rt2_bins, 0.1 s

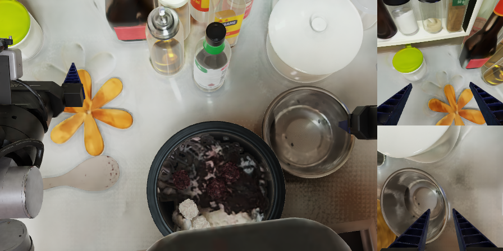R 287 -316 89, 28 24 -93, -3 -97 -26, 43. L 438 218 174, 81 -13 -58, -15 -99 1, 103. Camera 159 4 956, 18 -2 -98, -13 -99 0

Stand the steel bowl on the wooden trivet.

0 128 128 122 128 129 128 150 128 128 128 128 128 128 0
